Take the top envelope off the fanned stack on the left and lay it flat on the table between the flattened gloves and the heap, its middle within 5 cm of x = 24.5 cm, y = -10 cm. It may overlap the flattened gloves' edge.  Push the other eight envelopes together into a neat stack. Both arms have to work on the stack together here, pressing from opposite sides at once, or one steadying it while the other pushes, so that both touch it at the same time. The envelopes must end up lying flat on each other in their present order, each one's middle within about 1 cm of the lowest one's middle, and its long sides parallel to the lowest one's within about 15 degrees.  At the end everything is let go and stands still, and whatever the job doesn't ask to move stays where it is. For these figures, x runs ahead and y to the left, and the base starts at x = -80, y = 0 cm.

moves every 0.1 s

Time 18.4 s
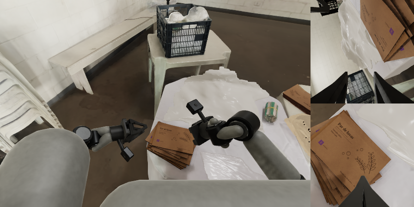C546 R538630338471582550586499551000e595597251 L492631343587531539463593509035e432590251

R505523498 L507507502
R503519497500500500500e498502489 L505504503
R501518500e496504488 L505504504
R501521497 L507506503e511507503
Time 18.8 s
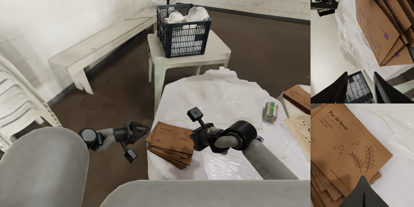C546 R540639338471582550586499551000e597596248 L495635344587531539463592509035e434592252

R501512499 L505502502e509506502
R500509499 L504501501
R500510499e496502493 L502501502
R501511498500499501500e495503492 L501503502
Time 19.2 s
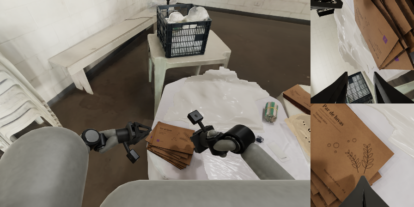C546 R541643338471582550585499552000e597597247 L496637344587531539463593509035e437594253

R500509498 L503501501
R502507501 L503501501
R502506502 L503500502501501499500
R502506501 L503501502e507504501
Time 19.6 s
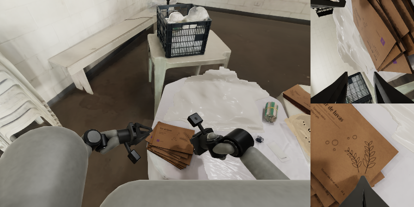C546 R541646338470581550586499552000e596597245 L497638344587531539463593509035e438594253

R501506500 L503499502
R500504499 L500499501
R500502499 L498499501
L498498501
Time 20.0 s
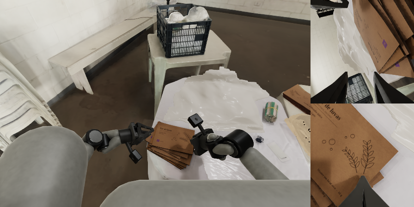C546 R542647338470581550586499552000e596597245 L498638345587530539464593509035e439595253

L498498501
L498498501
L498499501
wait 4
R500502499 L500499500500500500500
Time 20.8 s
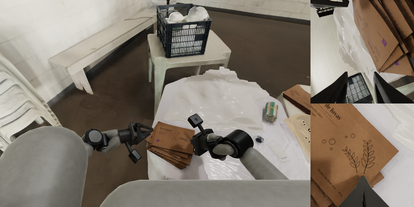C546 R542648338470581550586499552000e596597245 L498638345587530539464593509035e439595253

R500505499
R500507498
R499506498
R498504498
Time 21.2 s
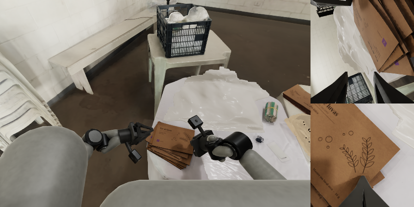C546 R542650338471581551586499551000e596597245 L498638345587530539464593509035e439595253

R499503498
R498503498
R499503498e496502496
R498504498e495503496
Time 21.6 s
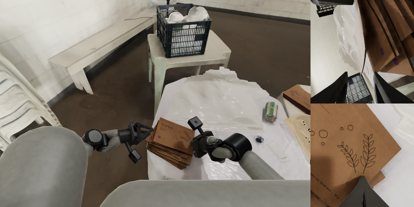C546 R542651338471581551585498552000e596597244 L498638345587530539464593509035e439595253

R497501499
R498500499
hold
hold
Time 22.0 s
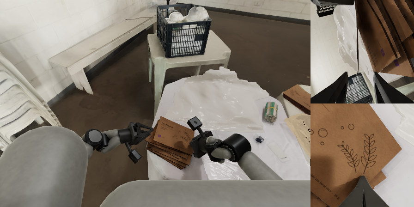C546 R542651338470581551585499552000e595598244 L498638345587530539464593509035e439595253

hold
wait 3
L509499505502501500485
L518500510503501499485
L515499508503501498492
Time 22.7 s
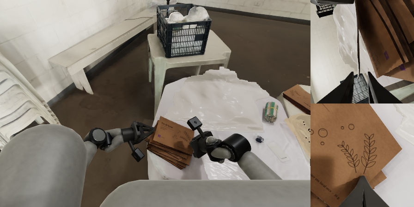C546 R542652338470581550586499552000e595598244 L502638347587530539464593511019e441596255

Re501506499 L512500506e505507506
L512506505
L511505505
L511504504
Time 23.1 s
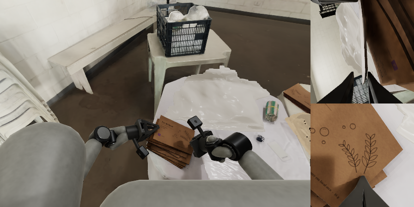C546 R536650336470581550586500551000e589598242 L500637347588527538466593513019e437597256

L509505504
L510505504
L508505503
L505502502500500501490
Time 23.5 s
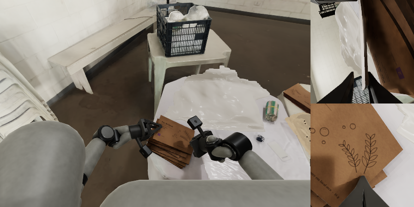C546 R536650336470581550586500551000e589598242 L503637348588527538466593513016e438597258

L504499501500500501490
L504496500500500501486
L504494499500500500493
L503497498
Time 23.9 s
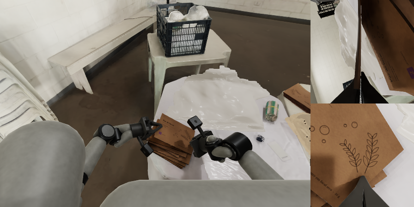C546 R536650336470581550586500551000e589598242 L504636349588529538464592513001e438597258

L502499498
L502500498
L503500498
L503500498
L502500498
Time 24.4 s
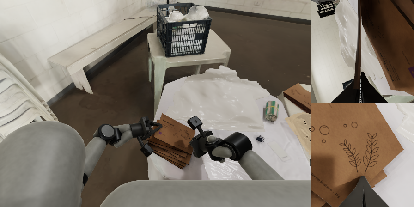C546 R536650336470581550586500551000e589598242 L504636349588529539464592513001e438597258

L501499499
L502500499
hold
hold
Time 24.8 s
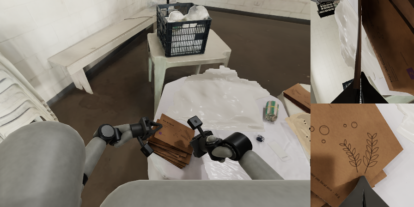C546 R536650336470581550586500551000e589598242 L504636349588529539464592513001e438597257

hold
hold
R501496500
R502490499
R504477495 L500495500
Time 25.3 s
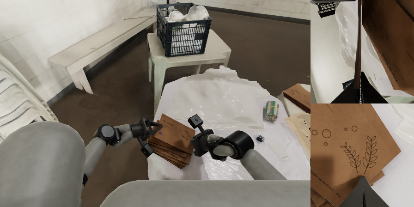C546 R537646335470581550586500551000e591597242 L505635348588528538465593513001e438597257

R506470490 L499489500
R505469489 L498487501
R511472491500498499500 L496489502
R520472496500495498500 L499488502
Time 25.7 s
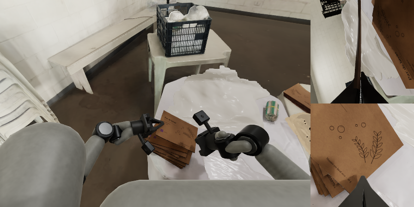C546 R539635330467581548585503553000e600589243 L506629348589527538466593513001e437597256

R525473503502495496500 L500490501
R528483506501491496500 L511492501500498502499
R529489507499487499500 L524491500499497502499
R531491511500488498500 L528491499499497500499
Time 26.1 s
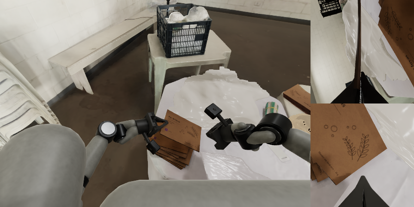C546 R553630335463581545578500563000e620570252 L515628349587530540463592511001e444598256

R531495511499488498500 L528495499500497499499
R532496511499487498500 L528499501500496501499
R535496513500488497500e510454511 L531499500500497501499
R533496512499487498500e507460510 L530499500500497501499
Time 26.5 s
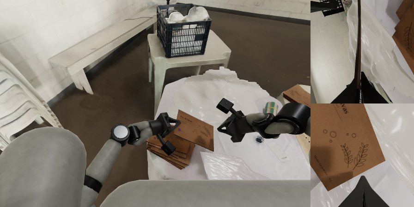C546 R566628340457582536564500577000e626552255 L529626348586529542465593509001e451602254

R535495513499486498500 L529503502500496501499
R534495514500488497500 L529503500500496501499
R533494514500488498500 L528506500499496501499
R532493514500486499500 L527509501499497502499
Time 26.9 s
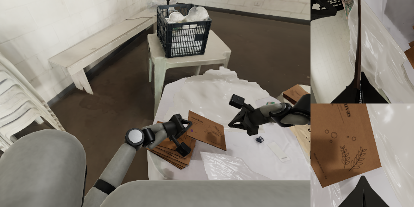C546 R579627345452584526549500587000e627545257 L541627347584529546464593508001e459605253

R533494514500487498500 L526509501499497501499
R518495509500493499500 L526512501499496501499
R502497504 L526514501499496501499
R496498501 L524513499
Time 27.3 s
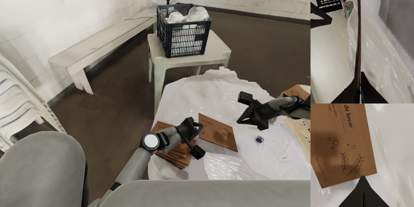C546 R587626347452585522541500591000e627546257 L553631347583529548464593505001e466606253

R498498501 L512508502e506500504
R498498501 L509505503500498502499
R498498501 L510506502
R499498500 L512507501
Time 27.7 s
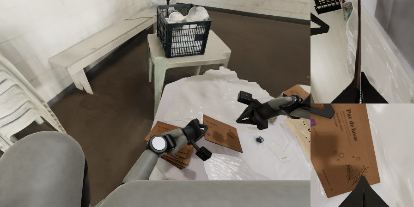C546 R586626348452585522541499591000e627546257 L558633346582530549464593504001e469607254

L509507501
L506505502500498501499
L506504502
L507505501
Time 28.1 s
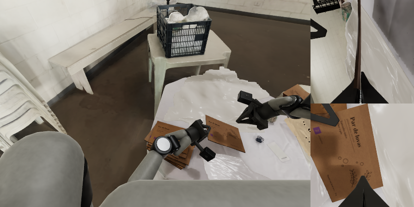C546 R586626348452585522541499591000e627546257 L561634347581530551463593504001e471607254

L507506500
L506505501
L503503501
hold
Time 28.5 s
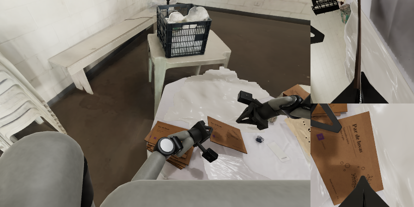C546 R586626348452585522541499591000e627546257 L563635346581530550463593503001e473607255

L499501501
L499501501
L499501501
hold
hold
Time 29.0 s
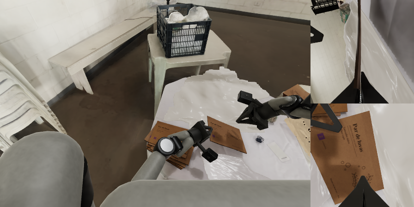C546 R586626348451585522541499591000e627546257 L562636347581531551463593504001e473607255

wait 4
L500505500
L500510500
L500512500
L500509502
